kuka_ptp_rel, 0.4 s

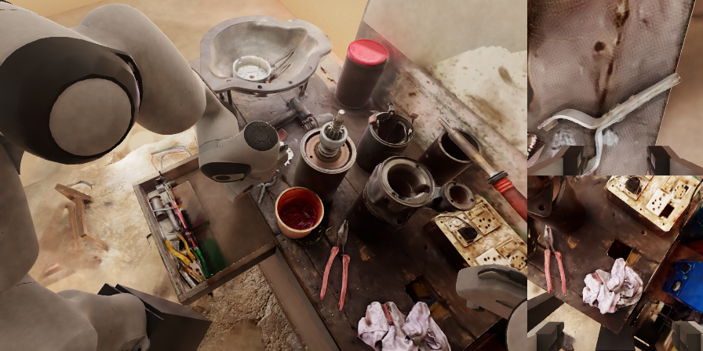R joints -1 -37 0 -158 0 120 44, 328 -306 314, -2 0 -100, 1 -100 0, 78. L joints 1 31 -9 -134 48 165 104, 482 196 24, 10 10 -99, -93 37 -6, 45. Camera 149 3 770, 43 22 -88, 47 -88 1

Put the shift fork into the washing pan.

L: PTP_REL {A1 0.03, A2 0.03, A3 -0.13, A4 0.02, A5 -0.17, A6 -0.24, A7 0.14}
L: GRIP(0.0)
